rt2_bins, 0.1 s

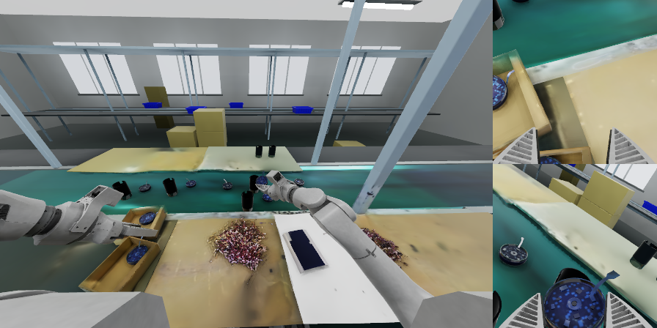R 468 -62 131, 84 38 -38, 53 -73 43, 62. L 188 386 126, 49 -21 -84, -31 -95 6, 71. Base. Camera -121 26 573, 87 0 -50, 0 -100 0

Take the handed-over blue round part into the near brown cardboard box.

0 128 128 128 128 128 128 208 134 124 124 121 126 131 100 128 128 128
